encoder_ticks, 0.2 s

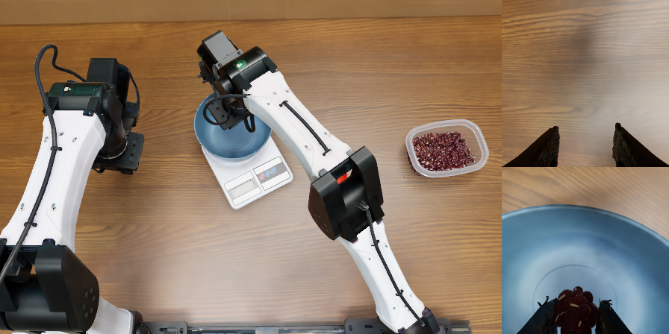R joints 35 144 138 -71 -2 0, 448 65 100, 20 17 -97, 58 -81 -3, 20. L joints -2 98 85 -76 -12 5, 316 276 169, 2 21 -98, -12 -97 -21, 33. Camera 40 11 904, 34 1 -94, -1 -100 -2
2448,3685,3620,1244,2025,2050,20,2027,3168,3014,1187,1914,2106,33

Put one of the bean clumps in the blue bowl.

2449,3722,3641,1231,2041,2060,9,2027,3168,3014,1187,1914,2106,32
